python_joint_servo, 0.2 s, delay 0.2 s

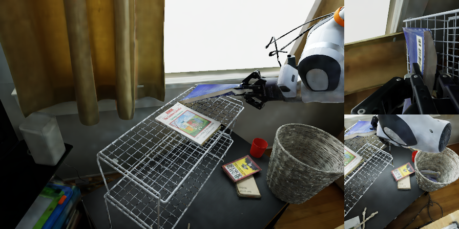R joints -30 5 16 -145 122 137 118, 559 -36 479, 79 40 -46, -43 -17 -89, 17. Camera 11 445 870, 74 -31 -60, -34 -94 7
arm.servo_j([-0.531, 0.091, 0.284, -2.539, 2.128, 2.394, 2.068])
arm.gripper.move(0.017)

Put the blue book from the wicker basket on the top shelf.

arm.servo_j([-0.548, 0.212, 0.254, -2.522, 2.148, 2.310, 1.913])
arm.gripper.move(0.000)
